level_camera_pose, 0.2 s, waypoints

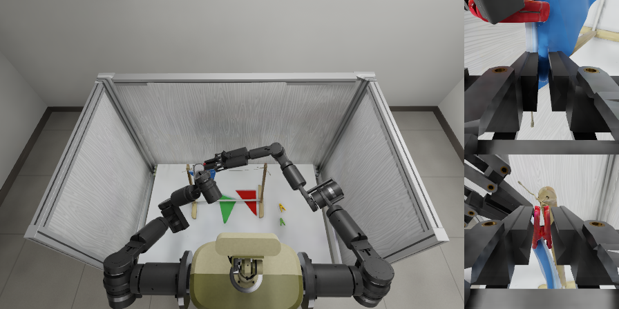R -135 1059 652, -94 35 -2, 4 17 98, 16. L -188 1079 619, -21 82 53, 7 55 -83, 8. Camera 1543, -1 83 56, 100 1 0
R466765413406535498504517598016 L453770405479582553507555417008

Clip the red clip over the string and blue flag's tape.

R466765413406535498504517598015 L453770405479582553507555417000
